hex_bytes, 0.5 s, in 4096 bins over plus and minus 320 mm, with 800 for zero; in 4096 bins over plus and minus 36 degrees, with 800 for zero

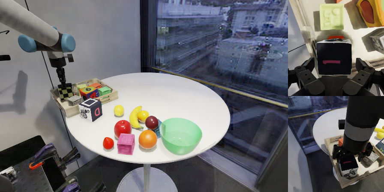R -467 357 803, 0 100 0, 44 0 -90, 85. Camera 452, 0 48 88, 100 0 0

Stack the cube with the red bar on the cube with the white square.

8037FB880800800800000
